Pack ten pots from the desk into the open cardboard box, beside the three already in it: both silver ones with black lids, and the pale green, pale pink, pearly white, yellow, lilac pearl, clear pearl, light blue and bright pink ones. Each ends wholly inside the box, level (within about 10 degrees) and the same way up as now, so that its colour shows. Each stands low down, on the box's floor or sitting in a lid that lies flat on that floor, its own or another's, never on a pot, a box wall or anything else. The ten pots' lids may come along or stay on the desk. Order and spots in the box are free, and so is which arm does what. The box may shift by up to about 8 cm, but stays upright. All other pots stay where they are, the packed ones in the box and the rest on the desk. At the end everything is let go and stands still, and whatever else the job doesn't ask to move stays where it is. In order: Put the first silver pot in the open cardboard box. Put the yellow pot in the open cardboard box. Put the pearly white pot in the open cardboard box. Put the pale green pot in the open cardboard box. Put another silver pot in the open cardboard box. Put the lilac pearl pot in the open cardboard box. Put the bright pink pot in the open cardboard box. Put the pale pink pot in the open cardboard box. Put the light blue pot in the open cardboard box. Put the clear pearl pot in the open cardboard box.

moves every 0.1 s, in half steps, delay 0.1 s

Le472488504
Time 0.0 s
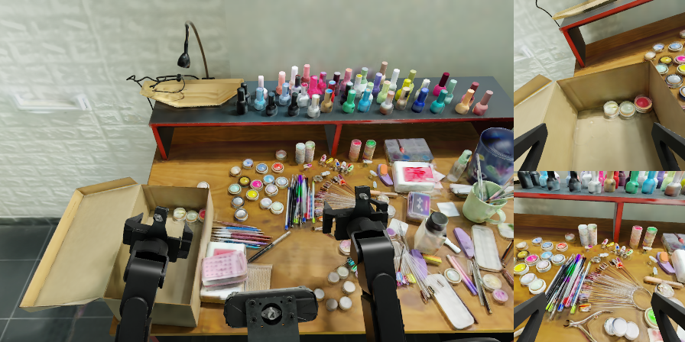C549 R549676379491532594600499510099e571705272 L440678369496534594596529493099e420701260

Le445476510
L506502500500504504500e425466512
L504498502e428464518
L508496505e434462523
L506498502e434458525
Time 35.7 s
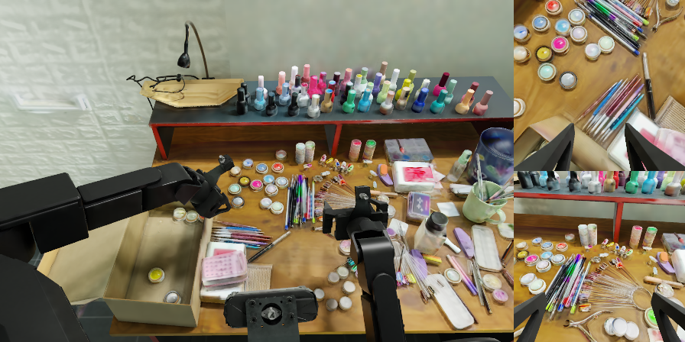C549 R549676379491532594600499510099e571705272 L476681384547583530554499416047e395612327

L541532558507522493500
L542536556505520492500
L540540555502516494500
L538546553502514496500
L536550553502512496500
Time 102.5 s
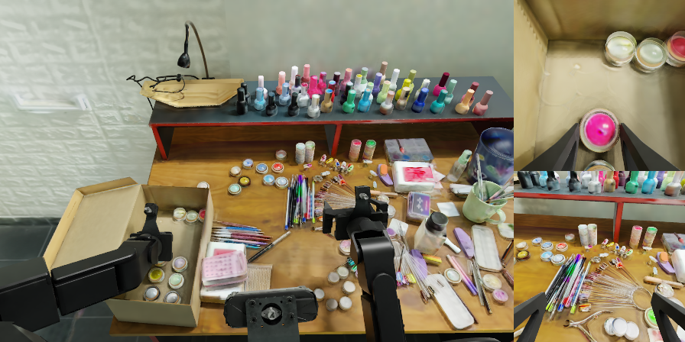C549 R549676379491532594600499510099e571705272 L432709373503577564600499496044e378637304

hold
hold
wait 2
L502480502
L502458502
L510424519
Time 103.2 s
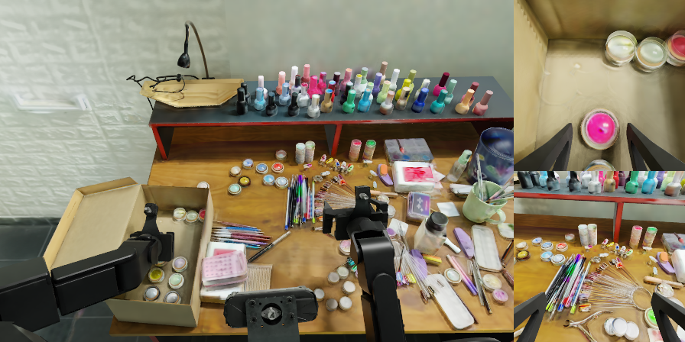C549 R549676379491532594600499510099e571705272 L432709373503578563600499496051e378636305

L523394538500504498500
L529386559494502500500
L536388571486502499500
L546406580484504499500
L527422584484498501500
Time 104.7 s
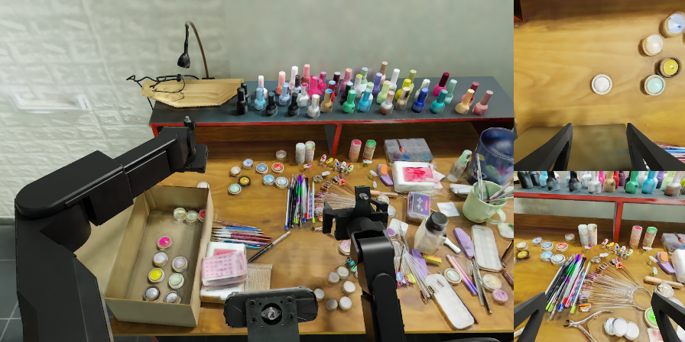C549 R549676379491532594600499510099e571705272 L452685415503595530600499493051e411617338

L496544520492494501500
L495542512496494500500
L497536512
L495544514
L506532504
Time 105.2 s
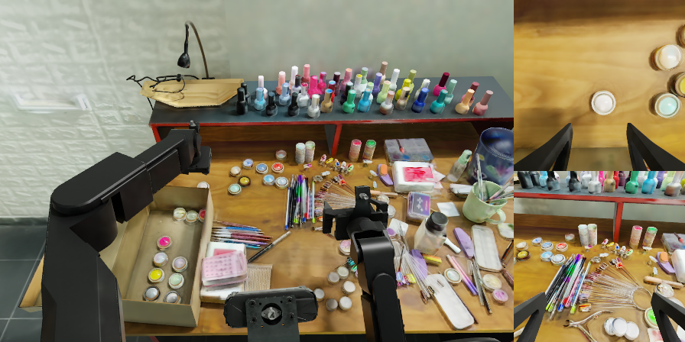C549 R549676379491532594600499510099e571705272 L452696421502596527600500495051e421622342

L504520502
L498516504
L496522502
L502524498
L504518498
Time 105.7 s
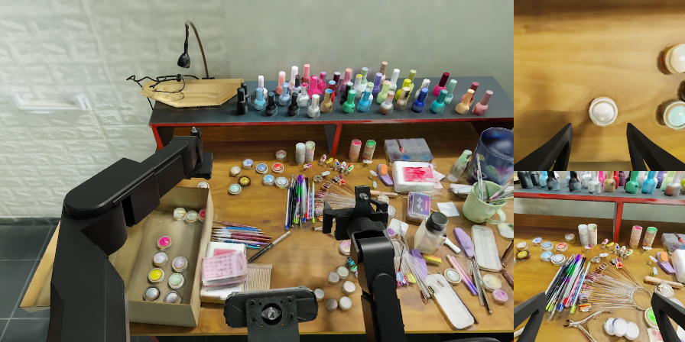C549 R549676379491532594600499510099e571705272 L452702421502596526600499496051e424626342

L504514500
L502514500
L500516500
L500510500
L500504500
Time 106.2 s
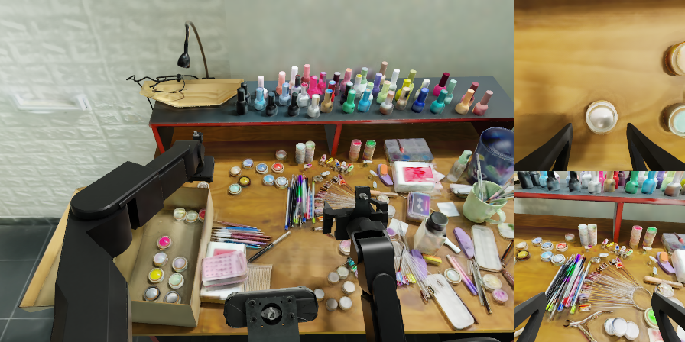C549 R549676379491532594600499510099e571705272 L453705421502597526600499496051e425628343

hold
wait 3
L504504500
L508508499
L506514498
L504518496
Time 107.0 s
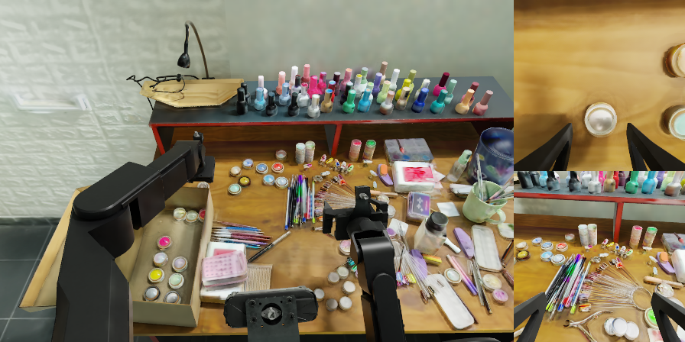C549 R549676379491532594600499510099e571705272 L453706422502596526600499496051e426629343

L498520496
L496520498
L498518500
L498516498
L500510498498500502472
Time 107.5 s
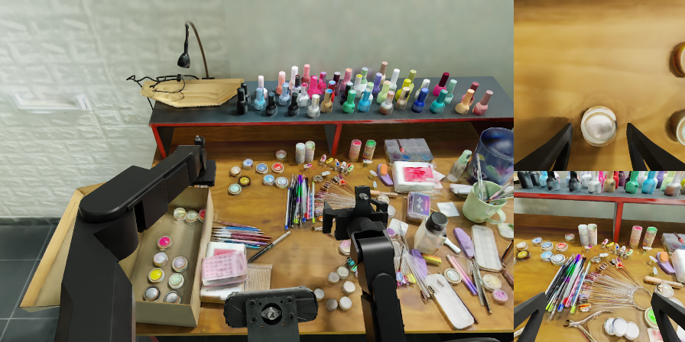C549 R549676379491532594600499510099e571705272 L453710422502597526600499496051e428631343

L498506498500500502472
L500502500500500500483
L502502498498500498493
L500502498500500500493
L498502500500500500493
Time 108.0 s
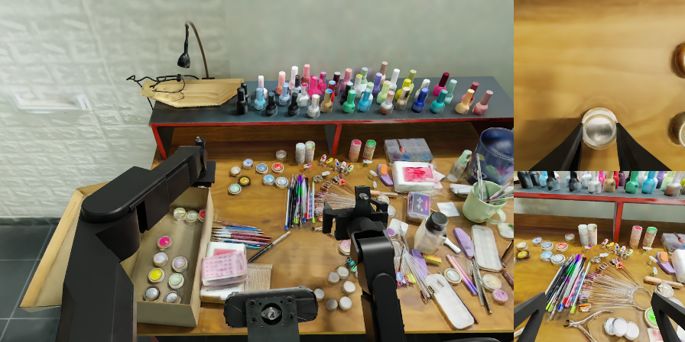C549 R549676379491532594600499510099e571705272 L454711422502597526600499495031e428631343

L500482496498500500470
L498462498
L502426498
L498396502
L490368495506502498490
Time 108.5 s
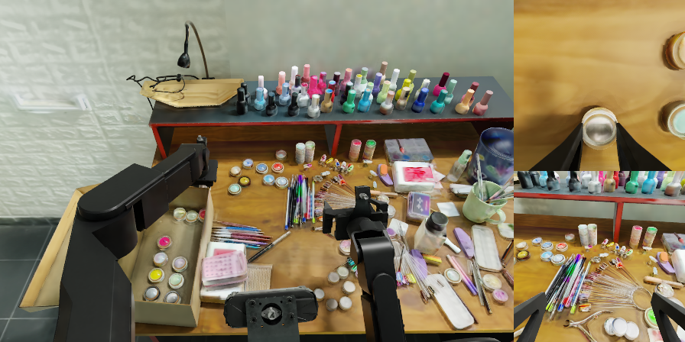C549 R549676379491532594600499510099e571705272 L455706420501597523600500496031e426628343

L491366481504502498490
L499386458502506496490
L500402446504506496490
L503444458502506496490
L506474480502506498490
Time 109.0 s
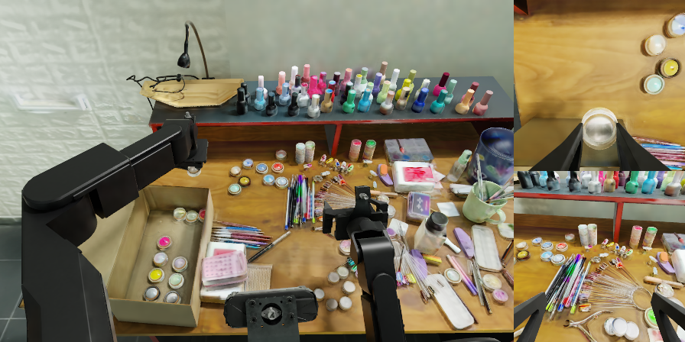C549 R549676379491532594600499510099e571705272 L451681413500597525600500497031e413614339

L504488496
L506490497
L504490498
L504490498
L504490500
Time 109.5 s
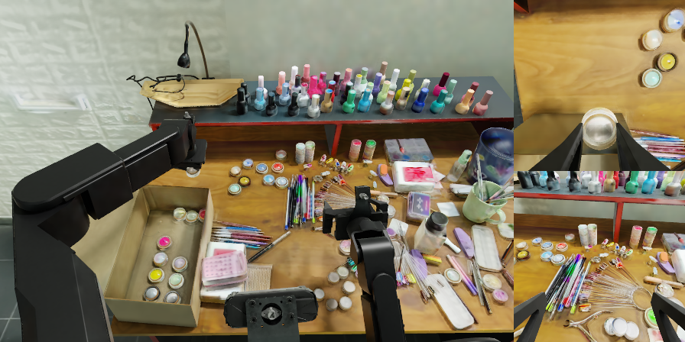C549 R549676379491532594600499510099e571705272 L452680411501597525600500496031e411612338

L502490502
L500492502
L500496500
hold
hold
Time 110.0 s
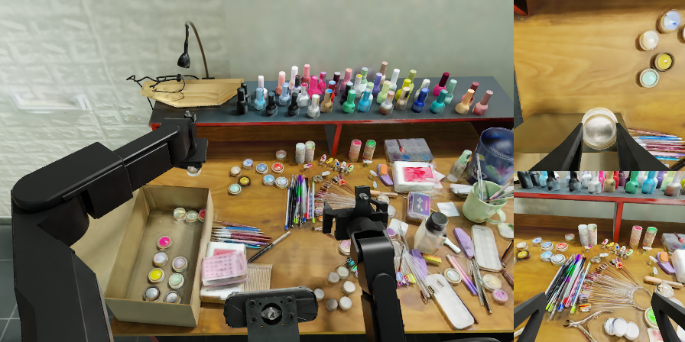C549 R549676379491532594600499510099e571705272 L452679411501597526600500495031e411612337

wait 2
L493490481
L491480461
L489480441
L492486431
L498502424
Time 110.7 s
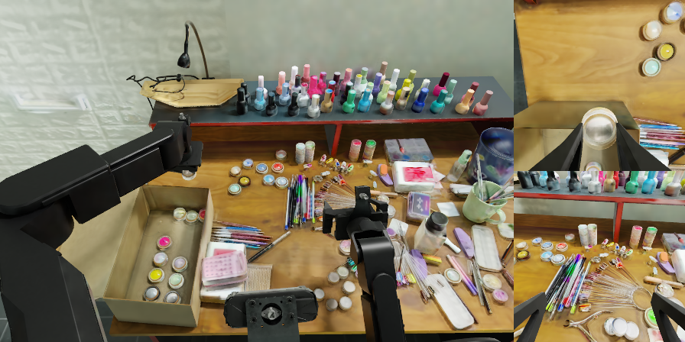C549 R549676379491532594600499510099e571705272 L450676404501597526600500497031e405610334

L498510424
L498526426
L496540427
L496556429
L496564431494504500490
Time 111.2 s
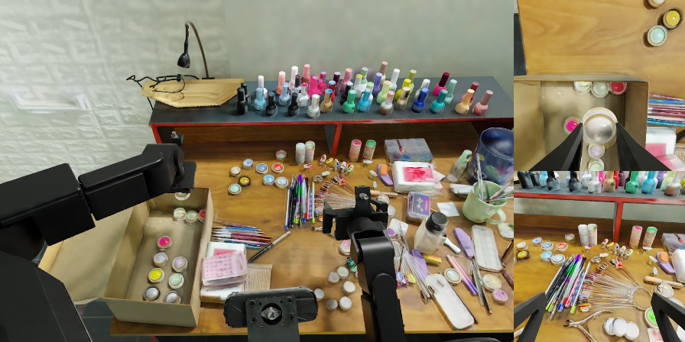C549 R549676379491532594600499510099e571705272 L448678388501596527600500496031e395611327

L495564437
L493564441
L493572443
L492574445
L495550465
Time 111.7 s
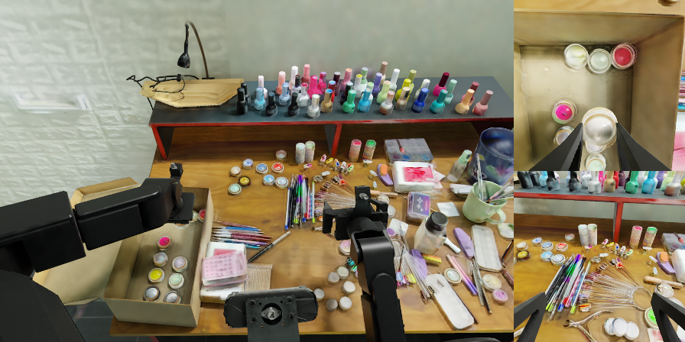C549 R549676379491532594600499510099e571705272 L447691376503596526600498495031e390619323

L496546474
L493550481
L492558475
L492544477
L491534489
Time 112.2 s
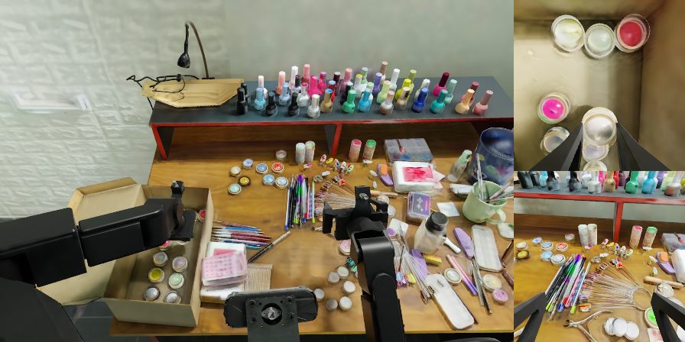C549 R549676379491532594600499510099e571705272 L447701371503597525600498495031e389626321

L492532495
L493538493
L490536495
L490532501
L490534499
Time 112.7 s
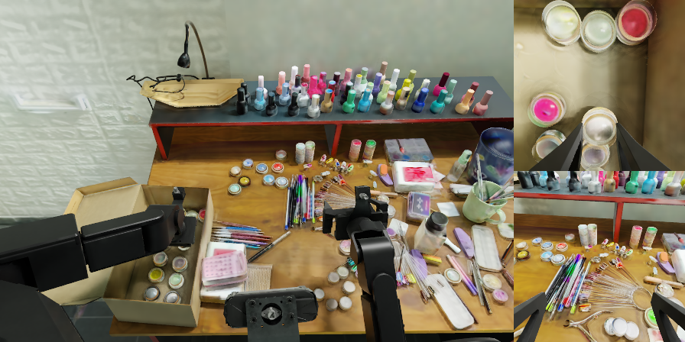C549 R549676379491532594600499510099e571705272 L447704370504597526600498495031e389629320

L490534497
L490534497
L492528499
L494522500
L496516500
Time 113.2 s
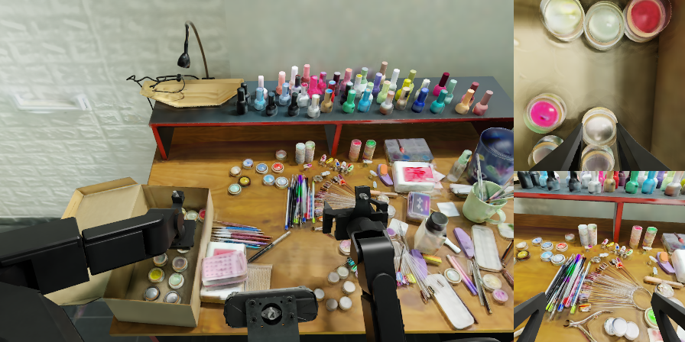C549 R549676379491532594600499510099e571705272 L446708370503597525600498495031e389630320

L496516500
L496516500
L498516500
L500514498
L502508498
hold
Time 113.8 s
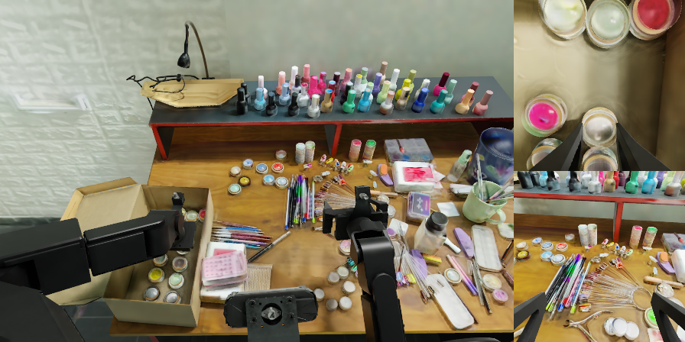C549 R549676379491532594600499510099e571705272 L445709370502597525600499496031e390631320

hold
hold
L500502500500500500514
L500500500500500500514
L500500500500500500513
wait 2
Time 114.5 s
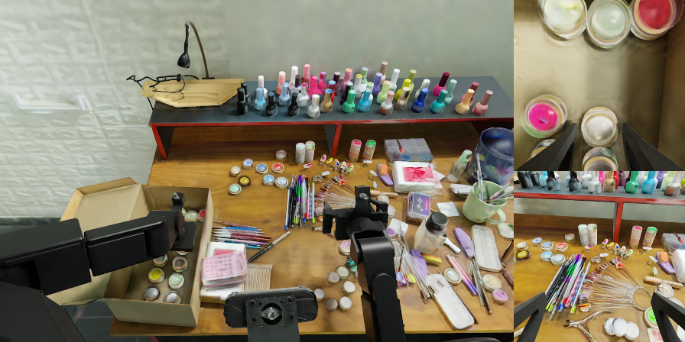C549 R549676379491532594600499510099e571705272 L445710370502597525600499496043e390631321

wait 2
L500478500
L500456500
L506420504504502498500
L513388509506506497500
L520374520510510497500
L526376528512512497500
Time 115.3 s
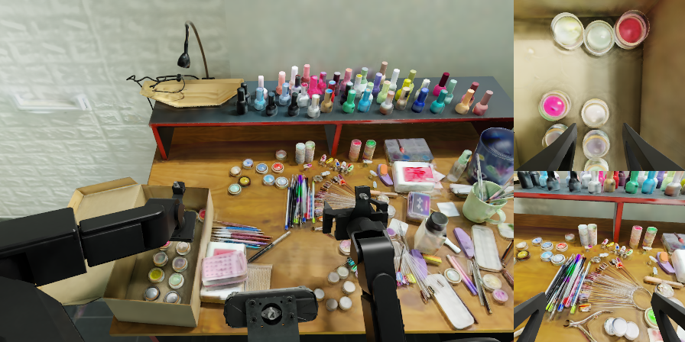C549 R549676379491532594600499510099e571705272 L447697371502597526600500493043e390624322

L543396540514514497500
L556416549516516497500
L568444550512518497500
L558460557512514497500
L545474562514508497500
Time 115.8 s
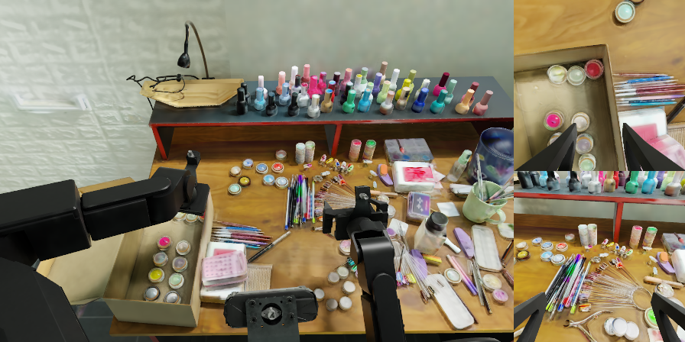C549 R549676379491532594600499510099e571705272 L459679380507594534598500480043e394614326

L545482562514508495500
L551492560512512495500
L549500560512512495500
L545510558510510497500
L544522554510508497500
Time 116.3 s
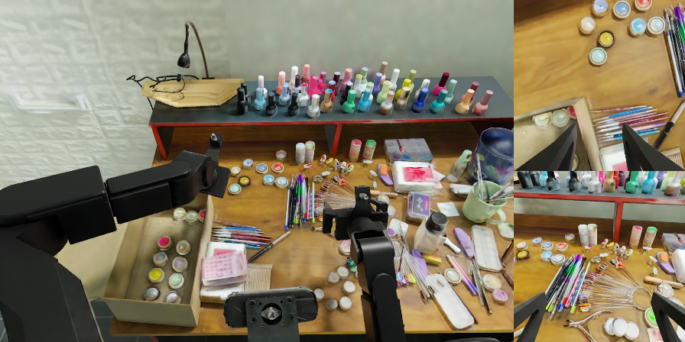C549 R549676379491532594600499510099e571705272 L471677394514589543595500468043e404615333

L544526552510508495500
L544530550508510495500
L540528551508510495500
L540526553508508495500
L540528553508506495500
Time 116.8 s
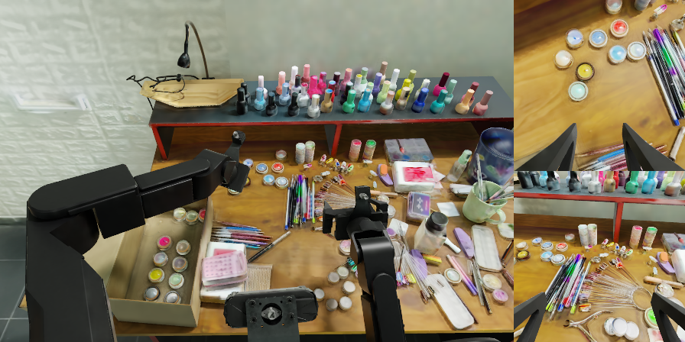C549 R549676379491532594600499510099e571705272 L484684405523584548590499457043e414621339

L540528553508506497500
L542530554508506497500
L540530555508506495500
L534538551506504497500
L526542548504502498500
